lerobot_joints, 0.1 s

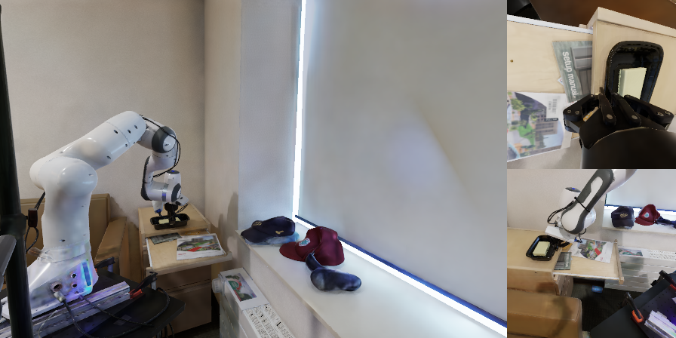R joints -8 54 25 -103 -26 167 64, 650 247 21, 20 26 -94, 55 76 33, 10. Camera -380 -806 543, 88 45 -13, 45 -89 2
{"j1.pos": -7.5, "j2.pos": 53.7, "j3.pos": 25.1, "j4.pos": -103.5, "j5.pos": -25.9, "j6.pos": 166.9, "j7.pos": 63.9, "grip.pos": 12}

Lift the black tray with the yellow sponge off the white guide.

{"j1.pos": -8.8, "j2.pos": 52.0, "j3.pos": 25.8, "j4.pos": -105.3, "j5.pos": -25.4, "j6.pos": 166.5, "j7.pos": 64.1, "grip.pos": 59}
